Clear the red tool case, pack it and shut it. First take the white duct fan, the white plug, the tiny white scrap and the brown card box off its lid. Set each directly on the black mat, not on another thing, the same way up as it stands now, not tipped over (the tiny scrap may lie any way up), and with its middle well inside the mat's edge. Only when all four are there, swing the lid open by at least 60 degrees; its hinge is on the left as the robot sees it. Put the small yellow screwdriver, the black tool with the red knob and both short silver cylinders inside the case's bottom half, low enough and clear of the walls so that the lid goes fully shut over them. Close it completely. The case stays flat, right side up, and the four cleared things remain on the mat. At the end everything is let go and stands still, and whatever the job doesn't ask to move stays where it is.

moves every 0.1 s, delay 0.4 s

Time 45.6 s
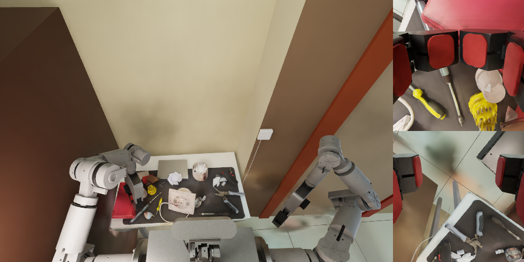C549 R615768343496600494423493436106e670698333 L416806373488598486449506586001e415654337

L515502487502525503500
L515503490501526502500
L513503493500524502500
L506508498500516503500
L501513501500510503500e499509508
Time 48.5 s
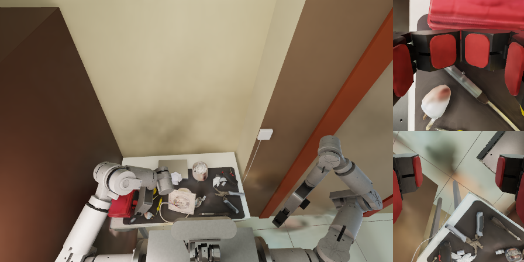C549 R615768343496600494423493436106e670697332 L415810366453588497499502600001e430663338

L494506500
L494502501
L494500500
L494499500
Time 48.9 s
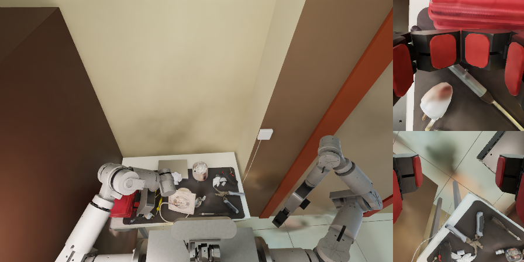C549 R615768343496600494423493436106e670697332 L416814366453588496498503600001e432666340

R493501507500511499500 L495496501
R485502513499522499500 L496493502
R476503522499534498500 L496484503
R470504527499542497500 L497477504501500502500
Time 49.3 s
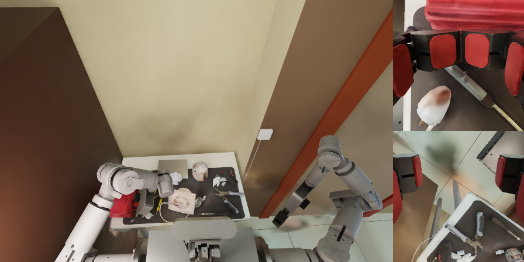C549 R615768343496600494423493436106e670697333 L415816366454588497499503600001e431666340

R467504529500545497500e476489522 L495493502
R468504529500545497500e474492522 L493512499500500500500
R468504530499545498500 L493505500
R467504529499546498500 L494490503500499501500
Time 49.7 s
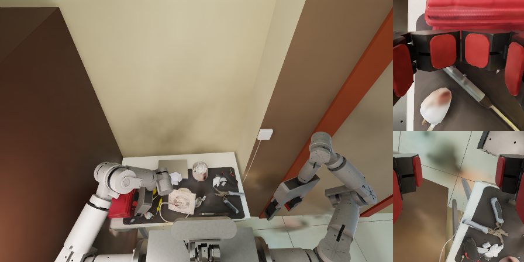C549 R607769349496600493405494470106e665695338 L414811366453588497499503600001e429664340

R467505529499546497500 L494480505500499503500
R468505529499545497500e461506523 L493477504500500503500
R467506526499545497500e459511521 L490475505501500503500
R465507521499545497500 L488475506501500503500
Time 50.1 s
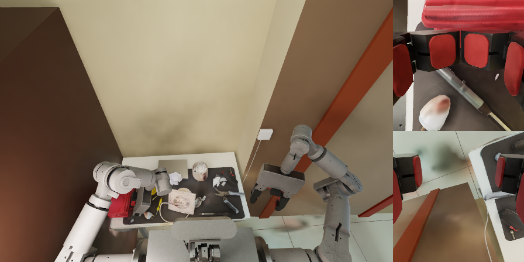C549 R593770361496600495407498537106e653692347 L411811366452588497499503600001e429663339

R462508518500545498500 L485478505
R461510515500545499500 L483480502
R460512512500546499500e461515511 L482483501500500499500
R460513511500546498500e458519510 L481486501
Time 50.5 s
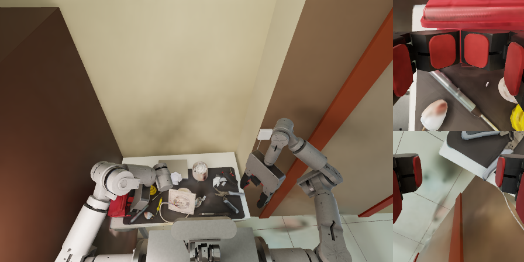C549 R579773372497600496452502588106e638693355 L407802368449586497499503600001e428659337

R459513510499545499500 L484491500500499498500
R460512510500545499500 L487494500
R460512510500546498500 L491496500
R459512510500545498500e456507500 L494497500
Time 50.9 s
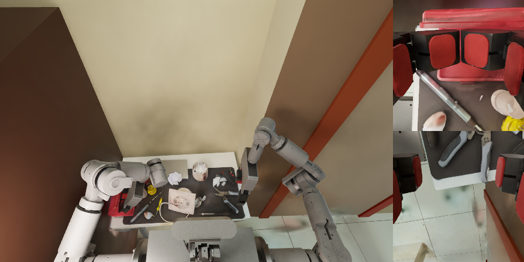C549 R563777378497600498519503598106e623695359 L400794369448586497499502600001e424654334

R459513511500545499500e456507498 L502498501
R460513510500546499500 L508499502
R464517509500546499500 L516499506e504507504
R466520508500545499500 L523497509e508510505
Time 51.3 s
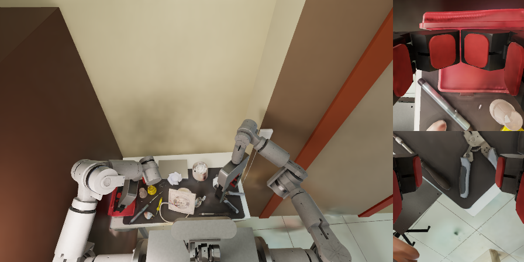C549 R546782382498600498577503564106e607698360 L396792369450586497498503600001e419651333

R472527507500545499500 L518498507
R476532506501545499500 L511499505
R484528504501535499500 L505499502
R489521502500524500500
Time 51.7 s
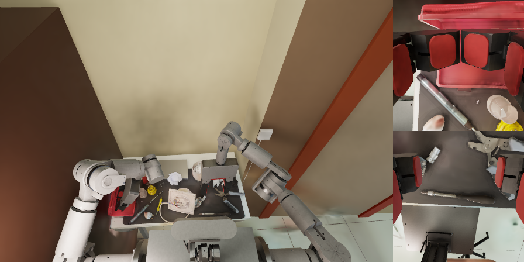C549 R530789385499600499600501500106e590699358 L399791371450586497498502600001e420652334

R495510500500511500500
R499503500
R500500500
hold
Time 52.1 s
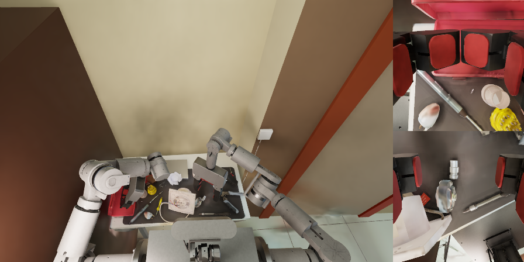C549 R521801387500600500584500446106e581702355 L404790373450586497497502600001e423654335

hold
R498507500500498501495 L512499502496508495540
R496514500501496501495 L525497503492516490540
R497516500501496501493 L539495506487524484540
